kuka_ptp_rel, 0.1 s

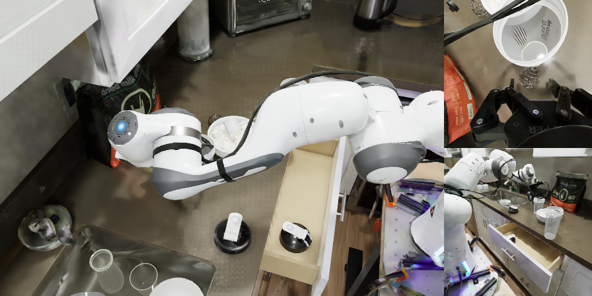R joints 26 57 -16 -52 -12 99 -28, 738 127 62, -3 -45 -89, -75 60 -28, 73. Camera 402 688 836, 23 -65 -72, -94 -33 0

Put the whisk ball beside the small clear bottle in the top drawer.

PTP_REL {A1 -0.17, A2 0.11, A3 0.01, A4 -0.88, A5 -0.08, A6 1.03, A7 0.10}
GRIP(72.5)
